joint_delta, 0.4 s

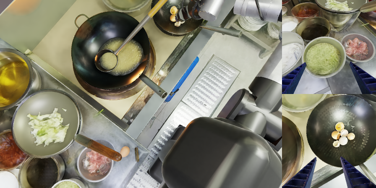R joints -9 -104 23 -96 -85 42 -48, 384 -565 156, 45 -21 -87, -48 -88 -4, 59. L joints 52 44 44 -124 109 48 145, 246 418 174, 75 -31 -59, -38 -93 0, 103. Camera 212 4 981, 12 -17 -98, -80 -59 0

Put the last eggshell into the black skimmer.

done
